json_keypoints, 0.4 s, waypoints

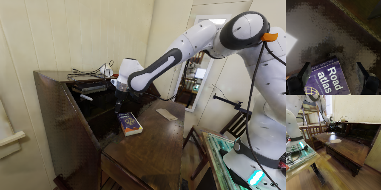R 716 41 62, 20 -2 -98, 52 -85 12, 85. Camera 391 488 385, 32 -89 -32, -91 -38 17
{"arm": {"points": [691.8, 43.8, 179.2, 688.7, 85.8, 55.2, 742.6, -3.0, 68.0]}}

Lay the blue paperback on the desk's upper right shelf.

{"arm": {"points": [684.3, 47.0, 132.6, 680.0, 88.9, 8.7, 736.5, 1.9, 21.3]}}
